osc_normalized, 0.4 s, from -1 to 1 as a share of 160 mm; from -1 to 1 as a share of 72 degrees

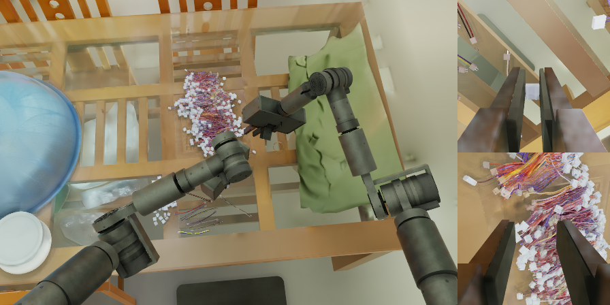R 581 -90 107, 3 50 -87, 7 86 50, 23. L 441 -4 70, -1 0 -100, 73 -68 -1, 8. Camera 80 10 1207, 37 -2 -93, -8 -100 -1

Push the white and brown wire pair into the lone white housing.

[-0.017, 0.003, -0.013, -0.004, -0.002, 0.001, 0.46, 0.092, 0.117, 0.237, 0.000, 0.007, -0.582, 0.94]
